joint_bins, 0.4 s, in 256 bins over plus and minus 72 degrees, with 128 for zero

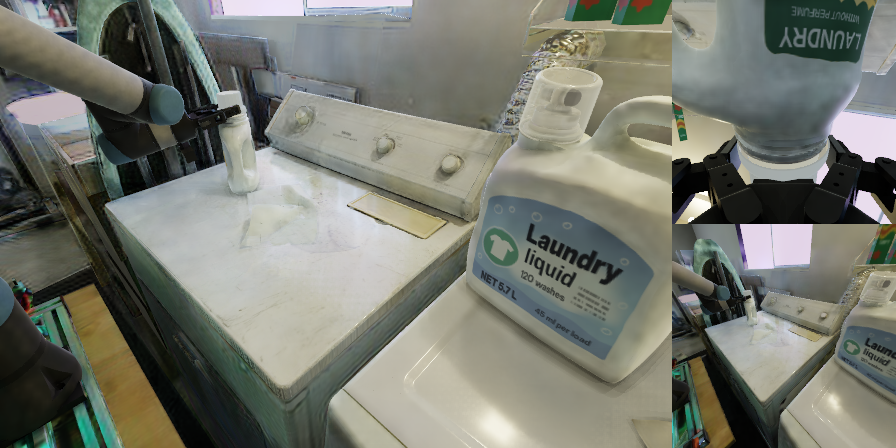R joints -155 -78 112 -46 -232 -10, 573 248 201, 96 -23 16, 24 97 -5, 70. Camera 153 -600 421, 56 63 -54, 73 -68 -4

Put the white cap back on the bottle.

128 128 128 128 128 128 90
